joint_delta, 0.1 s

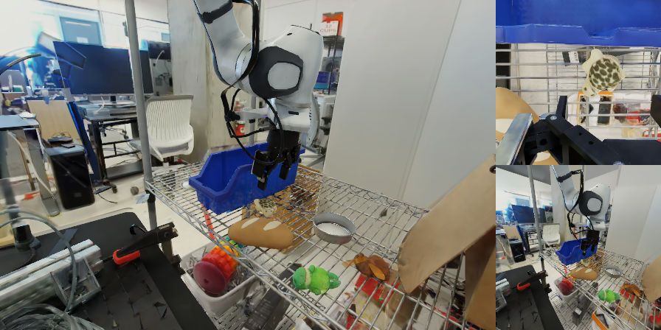R joints 19 39 -7 -105 23 145 77, 626 166 93, 0 16 -99, 99 14 2, 82. Camera 226 -239 352, 58 74 -35, 80 -60 4

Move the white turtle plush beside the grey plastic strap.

R502499499501512498512499
